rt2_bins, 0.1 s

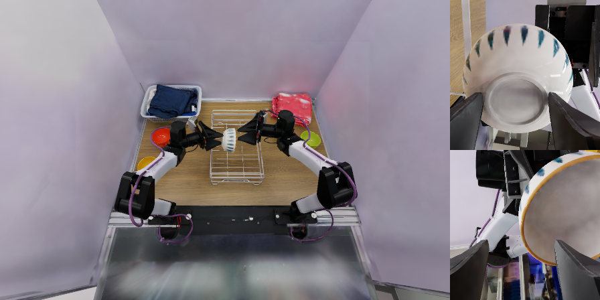R 298 -30 286, 22 97 -8, -8 -7 -99, 56. L 304 64 238, 43 -89 -16, 9 -14 99, 55. Camera -165 49 952, 49 -1 -87, -1 -100 1

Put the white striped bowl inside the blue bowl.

0 128 132 128 128 128 128 89 128 128 128 128 128 127 214
